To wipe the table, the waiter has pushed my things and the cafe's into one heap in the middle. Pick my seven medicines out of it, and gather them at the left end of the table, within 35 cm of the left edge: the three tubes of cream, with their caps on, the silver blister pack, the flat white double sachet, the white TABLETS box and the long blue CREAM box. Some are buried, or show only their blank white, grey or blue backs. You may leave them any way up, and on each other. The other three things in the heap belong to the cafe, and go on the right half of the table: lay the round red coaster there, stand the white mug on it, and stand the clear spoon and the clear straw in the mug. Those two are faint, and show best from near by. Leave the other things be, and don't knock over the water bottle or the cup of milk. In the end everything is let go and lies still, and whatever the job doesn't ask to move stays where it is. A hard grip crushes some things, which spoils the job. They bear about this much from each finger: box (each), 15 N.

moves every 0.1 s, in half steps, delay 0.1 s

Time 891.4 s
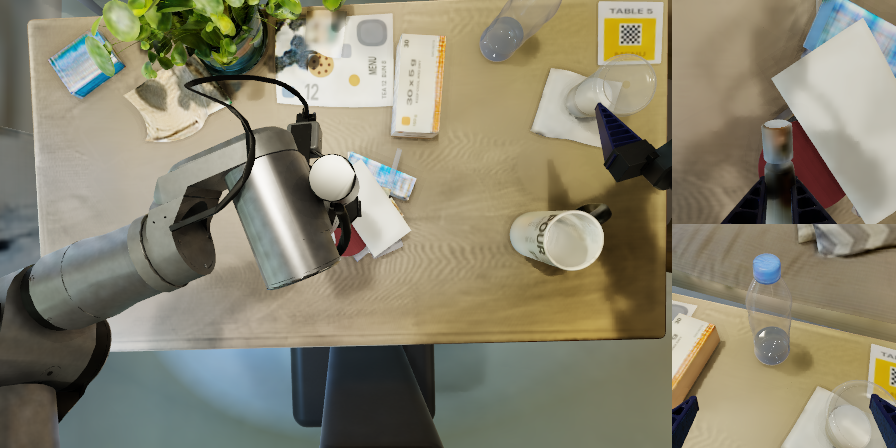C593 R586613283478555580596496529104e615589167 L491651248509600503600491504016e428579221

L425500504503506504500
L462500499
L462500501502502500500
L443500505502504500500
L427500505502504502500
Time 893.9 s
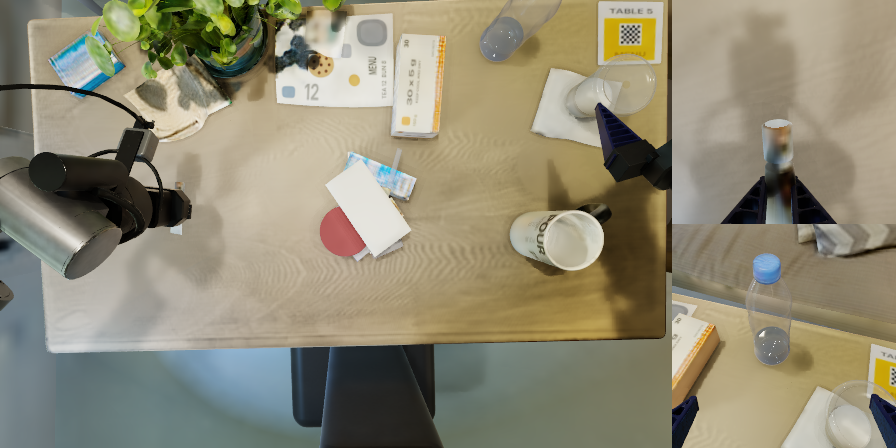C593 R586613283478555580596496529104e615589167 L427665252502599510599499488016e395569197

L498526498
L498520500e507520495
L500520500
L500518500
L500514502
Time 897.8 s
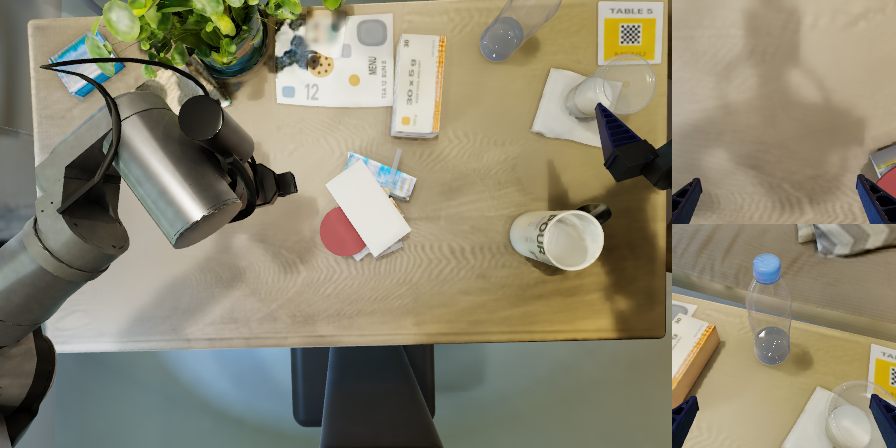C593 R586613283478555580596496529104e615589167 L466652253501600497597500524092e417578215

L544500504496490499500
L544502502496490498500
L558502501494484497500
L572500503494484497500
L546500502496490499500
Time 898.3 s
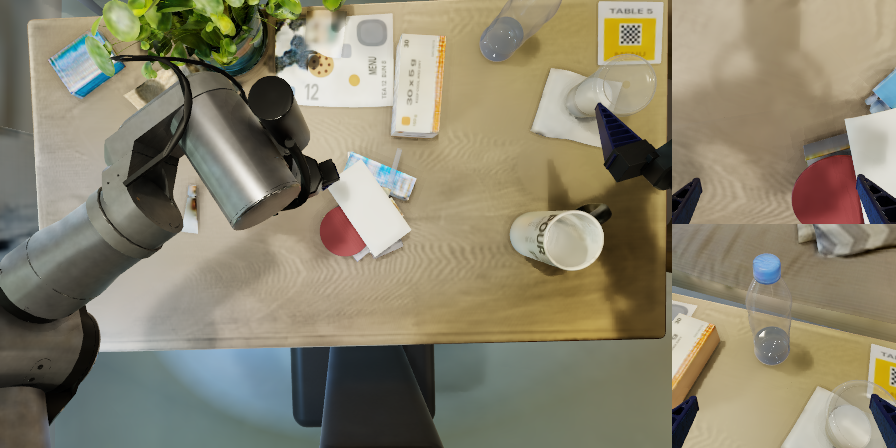C593 R586613283478555580596496529104e615589167 L482652254504600492593499536092e427578221

L544500502496488498500e532490518
L556502503494484497500e540490519
L560500504496488498500
L548500502496488498500
L538500503496490498500
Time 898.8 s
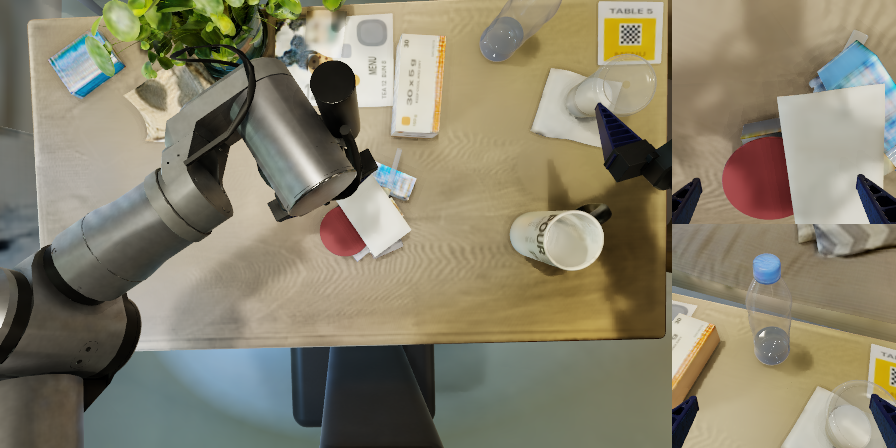C593 R586613283478555580596496529104e615589167 L495652254508599489588499547092e438578225

L532500502496492498500
L526498501498492498500
L522498503498494498500
L520498503
L516498502500496498500
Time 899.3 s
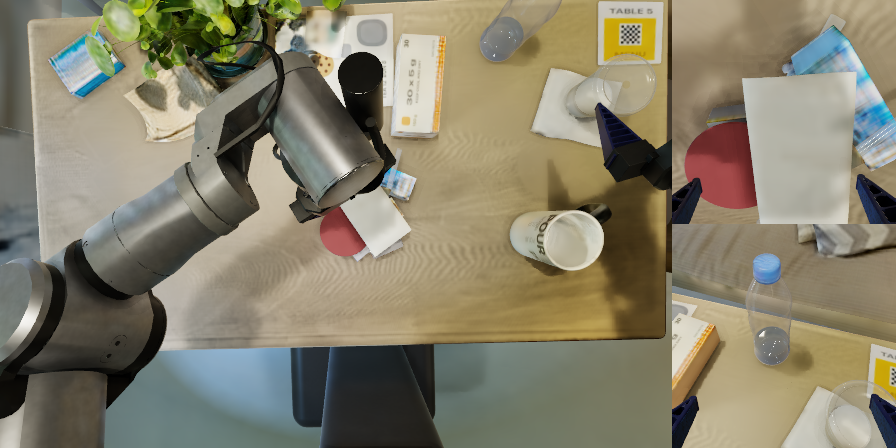C593 R586613283478555580596496529104e615589167 L502653254510599487585499553092e443578226

L516498502e507488507
L514498502500496500500e509488507
L510500503
L510500501498498500500
L504500501
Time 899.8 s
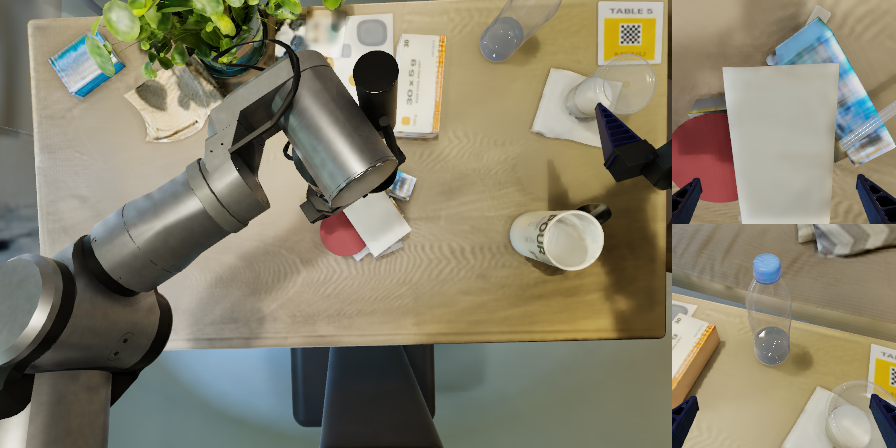C593 R586613283478555580596496529104e615589167 L506652254510599487583498555092e446577227

hold
hold
hold
L501522506
L499548510501498496500
L496554503
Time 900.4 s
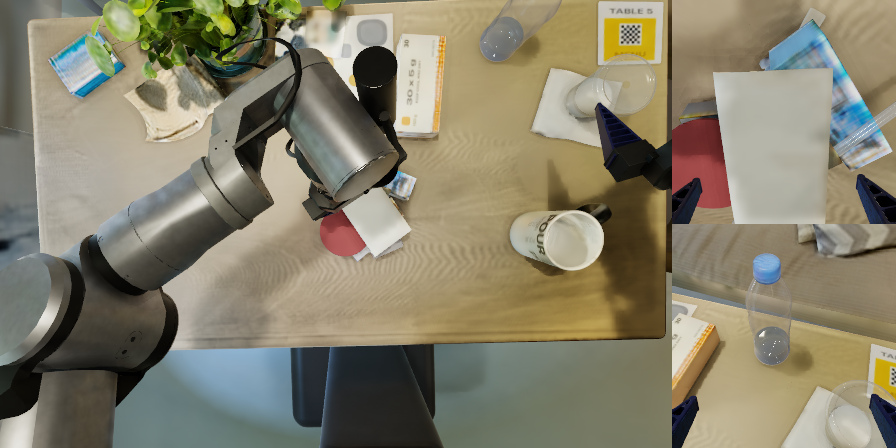C593 R586613283478555580596496529104e615589167 L506655256512598487583497555092e447577227

L497546496
L504532497
L501524496
L500512498500500502460
L498504498500500502460
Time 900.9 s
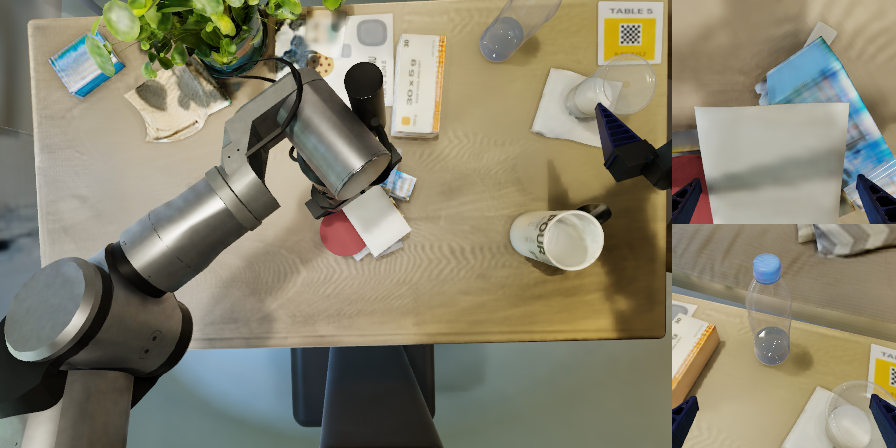C593 R586613283478555580596496529104e615589167 L506664256513598487582497556085e449581225

L500500500500502500460
L498500500500502500460
L498500500500500500460
L500500500500500500460
L500492500
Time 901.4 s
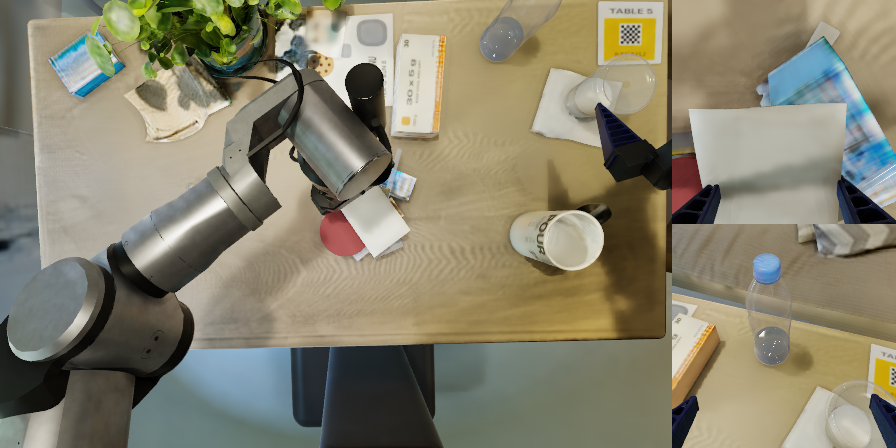C593 R586613283478555580596496529104e615589167 L506664255512598487583497556068e449581225

L500484500
L500470500
L502462502
L504454502
L502450502
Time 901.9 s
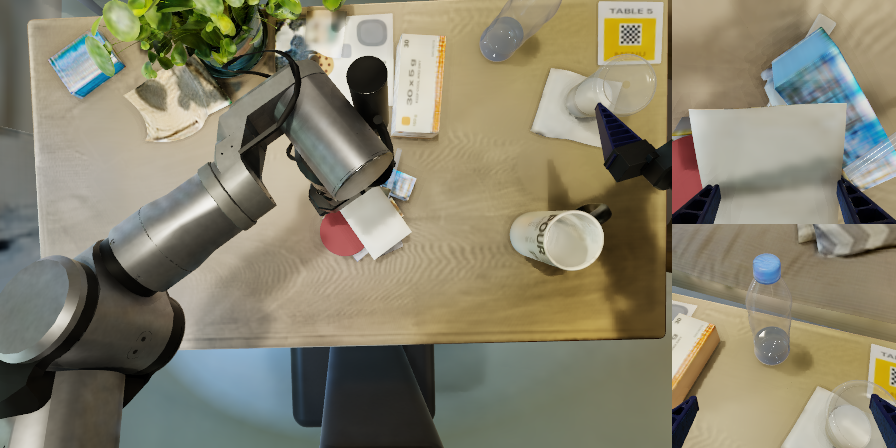C593 R586613283478555580596496529104e615589167 L506658255512598486583498556068e447579226

L502470502
L502490502
hold
hold
L473500488502506502490
L447500477504512502490
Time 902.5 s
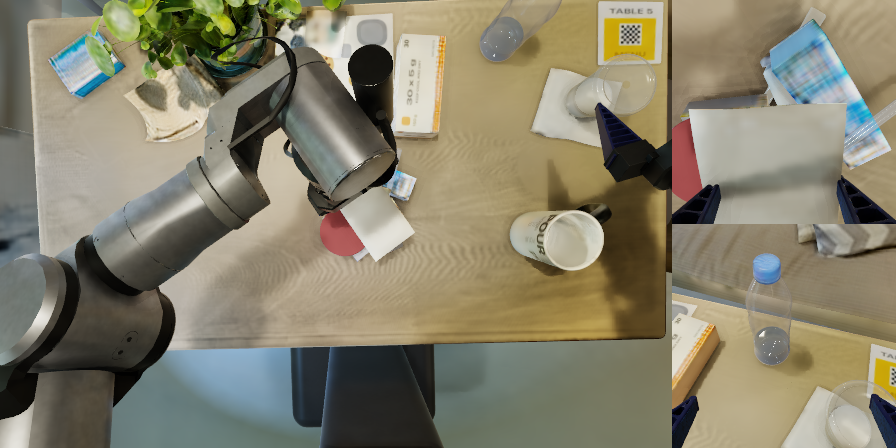C593 R586613283478555580596496529104e615589167 L505653255512598487583497555068e445577227

L458502480502510502490
L458502479502512502490
L445500475504514502490
L433502469503514504490
L438502468504516502490
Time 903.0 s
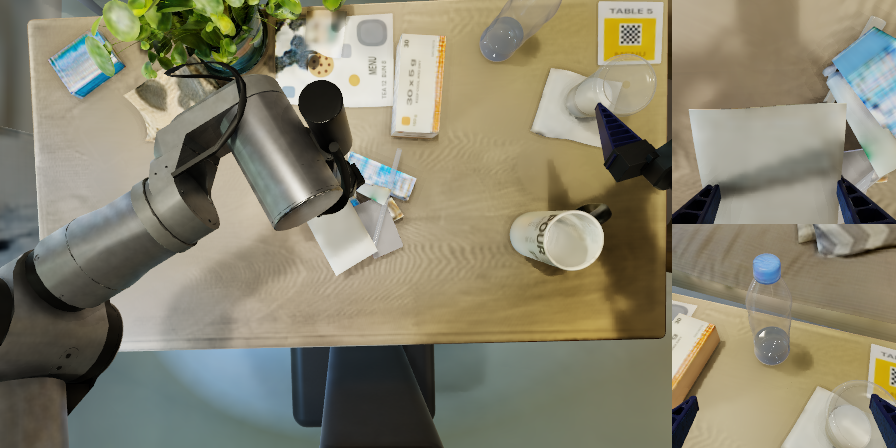C593 R586613283478555580596496529104e615589167 L491653250508599489589498546068e432577223

L435502469504518502490
L435502469504516502490
L437500470504516502490
L435502469504516502490
L437502470504516502490
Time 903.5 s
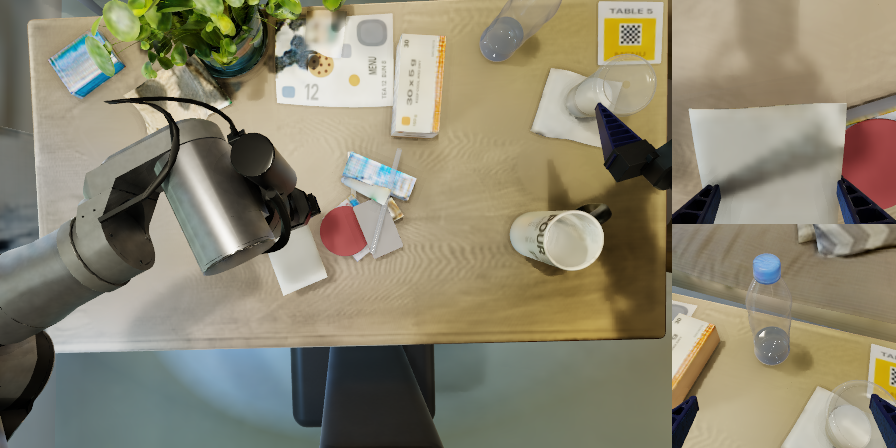C593 R586613283478555580596496529104e615589167 L474652242505600491595498533067e416575217

L437500470504516501490
L437500470504516501490
L437500472504514502490
L439500472504514501490
L437500472506516501490
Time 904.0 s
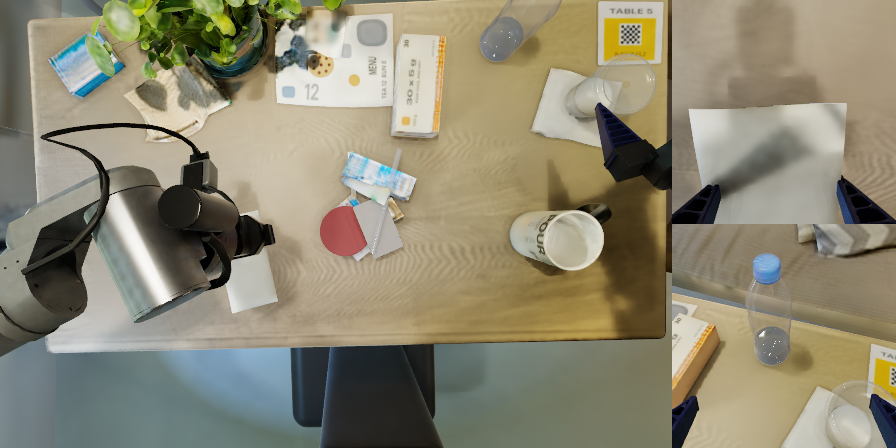C593 R586613283478555580596496529104e615589167 L457652235502600494598499519067e402569207

L437500472506516503490
L439500470504514501490
L437498472504514501490
L437500472504514501490
L439502472504516501490
